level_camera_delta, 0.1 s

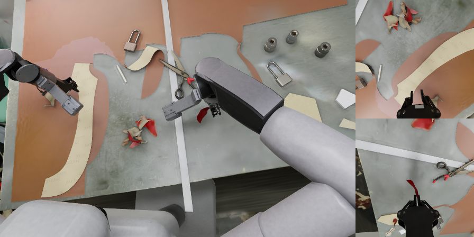R 18 754 262, 4 99 12, -27 -10 96, 3. L -493 769 343, 0 99 13, -67 9 -73, 25. Camera 852, -12 95 29, 99 13 0

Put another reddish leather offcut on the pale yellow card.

R534501507502494501497 L526503494497500500499
